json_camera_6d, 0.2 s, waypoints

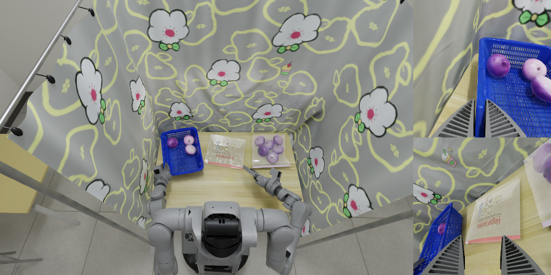R 260 198 1371, -53 -38 76, 69 33 64, 61. L -281 183 1461, -8 -41 91, 97 -24 -3, 15. Camera 1428, -2 -53 -85
{"right": {"position": [0.260, 0.198, 1.371], "rotation": [0.494, -0.865, -0.084, 0.691, 0.332, 0.642], "gripper": 0.061}, "left": {"position": [-0.281, 0.183, 1.461], "rotation": [-0.234, -0.879, -0.416, 0.969, -0.245, -0.029], "gripper": 0.015}}

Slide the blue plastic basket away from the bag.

{"right": {"position": [0.245, 0.201, 1.405], "rotation": [0.585, -0.795, 0.160, 0.473, 0.495, 0.729], "gripper": 0.047}, "left": {"position": [-0.293, 0.169, 1.470], "rotation": [-0.235, -0.877, -0.420, 0.969, -0.246, -0.028], "gripper": 0.011}}
